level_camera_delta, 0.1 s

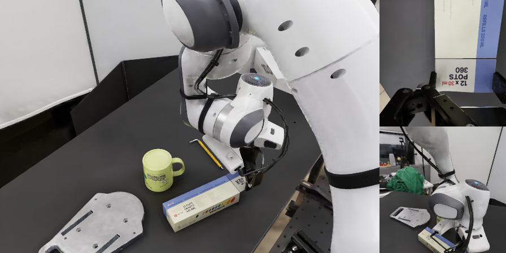R 146 803 666, -2 100 -1, -48 0 88, 71. Camera 851, 0 67 74, 100 0 0

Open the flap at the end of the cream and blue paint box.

R500489502513501476482
